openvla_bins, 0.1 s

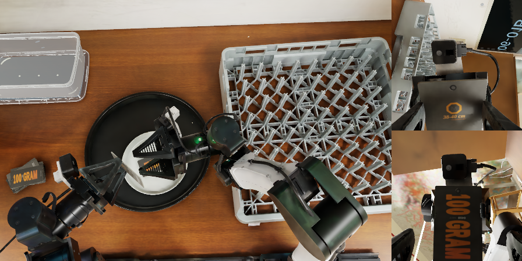R -115 67 691, -95 26 -16, 0 53 84, 79. L -163 80 682, 67 -65 35, -2 -48 -88, 49. Camera 900, -2 -37 -93

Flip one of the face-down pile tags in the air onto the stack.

126 131 126 128 127 125 213 128 128 128 128 128 128 125
